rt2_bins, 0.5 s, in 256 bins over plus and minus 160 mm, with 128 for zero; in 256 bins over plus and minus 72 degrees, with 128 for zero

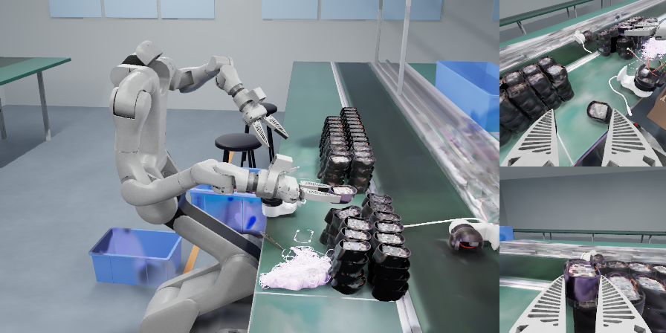R 634 -294 156, 98 13 -18, 14 -99 0, 58. L 434 156 181, 64 -40 -66, -61 -78 -11, 100. Camera 530 -1766 776, -10 93 -34, 99 10 0

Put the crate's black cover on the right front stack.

0 131 124 100 128 129 127 143 128 128 128 128 128 128 39
